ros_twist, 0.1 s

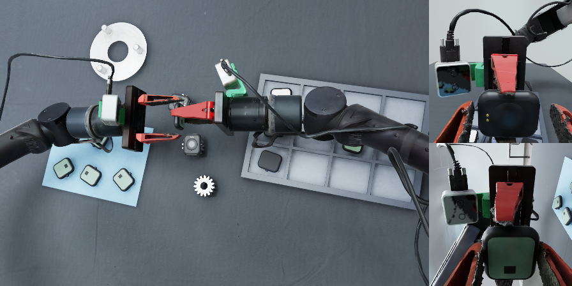R 447 -19 182, 3 100 -1, 0 -1 -100, 37. L 447 -3 183, -3 -99 14, -100 3 1, 57. Camera 298 -215 852, 15 21 -97, 0 -98 -21

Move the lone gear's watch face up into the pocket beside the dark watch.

right_twist: {linear: {x: -0.005, y: -0.049, z: 0.003}, angular: {x: 0.00, y: 0.00, z: 0.00}}
right_gripper: {position: 0.024}
left_twist: {linear: {x: -0.005, y: 0.048, z: 0.009}, angular: {x: 0.01, y: -0.02, z: -0.02}}
left_gripper: {position: 0.059}
